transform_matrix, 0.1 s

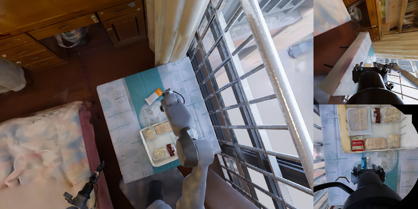R 444 -458 51, 0 0 -100, 33 94 0, 53. L 416 48 156, 38 -82 -43, 18 -39 90, 46. Camera 413 -333 1361, 7 -6 -100, -62 -79 1
right matrix: -0.944 0.329 -0.004 0.444 0.329 0.944 0.001 -0.458 0.004 0.000 -1.000 0.051; gripper: 0.053
left matrix: 0.907 0.183 0.379 0.416 0.421 -0.387 -0.820 0.048 -0.004 0.904 -0.428 0.156; gripper: 0.046

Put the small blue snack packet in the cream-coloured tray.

right matrix: -0.944 0.329 -0.004 0.443 0.329 0.944 0.001 -0.460 0.004 0.000 -1.000 0.044; gripper: 0.052
left matrix: 0.908 0.181 0.379 0.416 0.420 -0.386 -0.821 0.048 -0.003 0.904 -0.427 0.157
